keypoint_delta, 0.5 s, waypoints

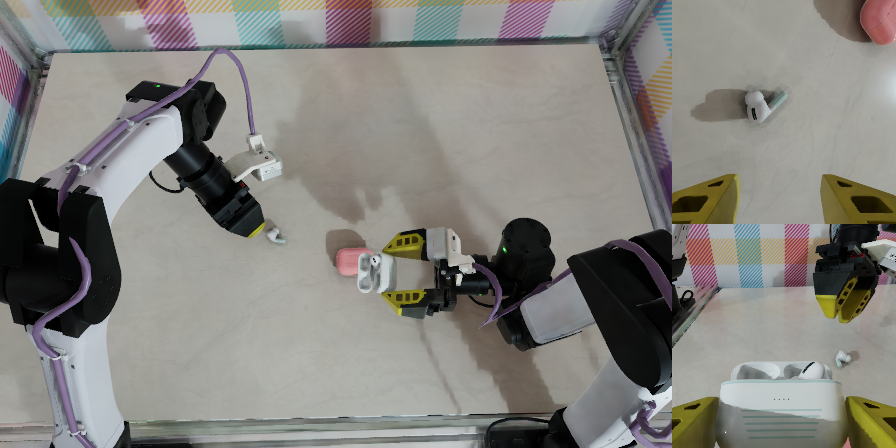R 72 705 252, -100 7 5, 5 0 100, 60. L -141 744 351, 43 87 -24, 53 -46 -71, 39. Camera 812, -1 91 42, 100 1 0

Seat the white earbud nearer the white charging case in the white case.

R500500500502500541498500459 L480508499524484506569467542
